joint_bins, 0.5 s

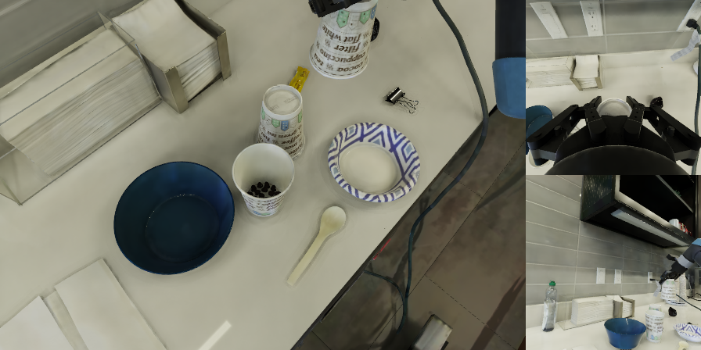R joints -208 -85 108 -155 -70 -21, 654 -106 245, 71 1 -71, 0 -100 -1, 53. Camera 391 230 548, 35 -28 -89, -64 -77 -2

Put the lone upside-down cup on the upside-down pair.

140 128 128 125 120 137 159
